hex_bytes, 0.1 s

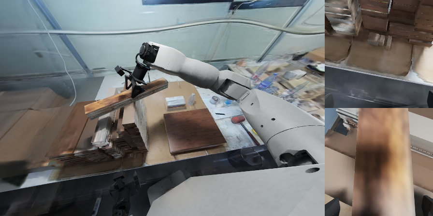R -175 330 376, -54 76 -35, -54 1 84, 78. L -200 644 13, -24 71 66, 94 0 34, 89. Base. Head -25 52. Camera 825, 0 78 62, 100 0 0

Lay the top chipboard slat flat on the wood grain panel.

7FD80680080080080025180080080080080080001E800800800800800
